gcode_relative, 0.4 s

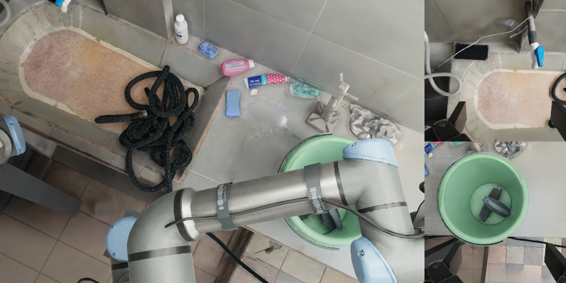R 269 -820 595, 25 6 -97, 0 -100 -6, 87. L 401 344 535, 48 -2 -88, 1 -100 2, 88. Camera 23 -497 1535, 24 9 -97, 42 -91 2

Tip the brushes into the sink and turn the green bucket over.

T2 G91 G1 X75.4 Y-66.1 Z16.4 A-6.3 B1.8 C-0.6 S87.6
